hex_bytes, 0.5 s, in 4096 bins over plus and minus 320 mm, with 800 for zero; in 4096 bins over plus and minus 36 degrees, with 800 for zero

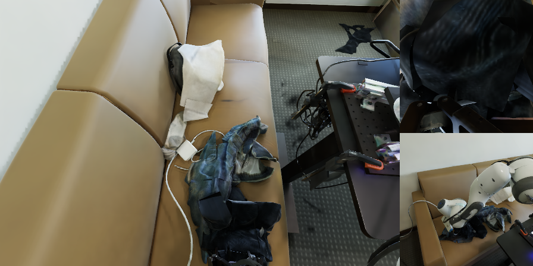R 93 674 -70, 2 89 46, -100 2 0, 89. Camera 789, -1 89 45, 100 1 0

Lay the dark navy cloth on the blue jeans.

8537E47B751498543B015
